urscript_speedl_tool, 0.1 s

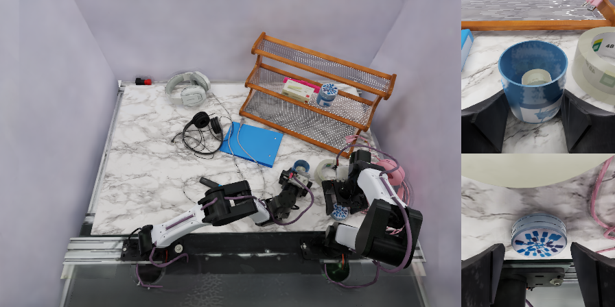R 396 932 298, 0 100 1, 100 0 3, 79. L 267 934 444, 47 -2 88, 88 -1 -47, 61. Camera 956, 0 87 49, 100 -1 0

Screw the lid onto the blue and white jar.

speedl(in_tool([-0.001, -0.002, 0.004, 0.00, 0.00, 0.00]), a=5) # right
rq_move(30) # right
speedl(in_tool([0.000, 0.000, 0.000, 0.00, 0.00, 0.00]), a=5) # left
rq_move(199) # left
